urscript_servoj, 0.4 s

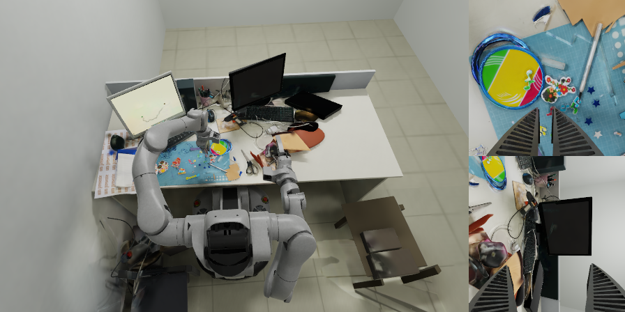R joints -126 13 10 -168 -82 16 56, 439 -240 286, 94 2 -33, 33 2 94, 119. L joints -16 18 131 -70 -38 21 -56, 582 130 40, 2 0 -100, -96 28 -2, 20. Camera -189 -26 1308, 50 -1 -87, -4 -100 -2
servoj([-2.2011, 0.2255, 0.1816, -2.9392, -1.4329, 0.2772, 0.9730]) # right
rq_move(2) # right
servoj([-0.2863, 0.3176, 2.2900, -1.2243, -0.6652, 0.3657, -0.9834]) # left
rq_move(213) # left

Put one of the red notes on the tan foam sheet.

servoj([-0.2827, 0.3340, 2.3004, -1.2017, -0.6672, 0.3490, -1.0021]) # left
rq_move(211) # left
